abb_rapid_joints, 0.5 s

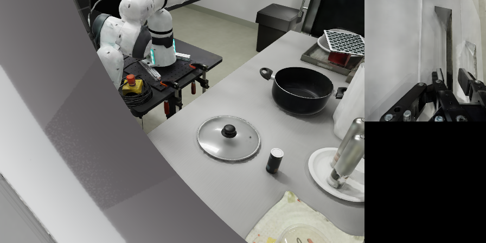R joints -66 88 -18 -85 -110 155 55, -38 -536 -268, -51 -47 -72, 0 84 -55, 25. Camera 891 -884 783, -49 57 -67, 76 65 0
MoveAbsJ [-65.7,88.5,-17.8,-85.0,-109.6,155.3,54.5], vmax, fine, tool0;
g_MoveTo 25.2;

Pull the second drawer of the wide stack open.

MoveAbsJ [-65.6,88.1,-17.9,-85.5,-108.8,155.5,53.7], vmax, fine, tool0;
g_MoveTo 0.0;
